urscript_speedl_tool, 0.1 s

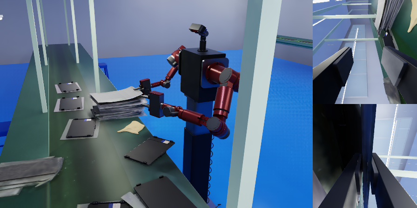R -190 747 2410, -89 13 -44, -11 -99 -6, 10. L -75 591 1684, -73 1 68, 1 100 0, 45. Camera 935, 0 34 94, 100 0 0

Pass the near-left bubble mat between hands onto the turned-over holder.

speedl(in_tool([0.000, 0.000, 0.000, 0.00, 0.00, 0.00]), a=5) # right
rq_move(223) # right
speedl(in_tool([0.000, 0.000, 0.000, 0.00, 0.00, 0.00]), a=5) # left
rq_move(106) # left
